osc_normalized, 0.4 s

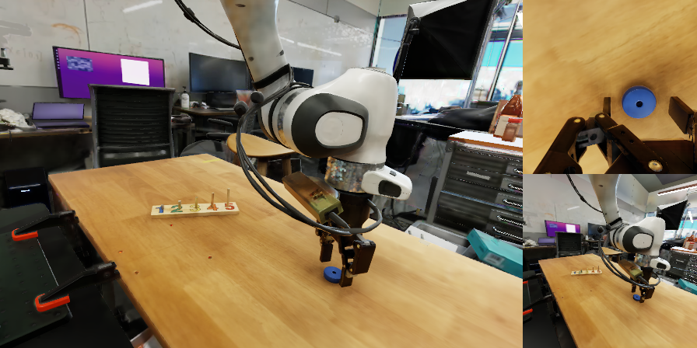R 543 -301 16, 0 0 -100, 44 90 0, 63. Camera 125 -511 335, 67 68 -31, 73 -68 8

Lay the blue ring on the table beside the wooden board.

[0.001, 0.001, 0.387, -0.007, 0.000, 0.002, -0.97]
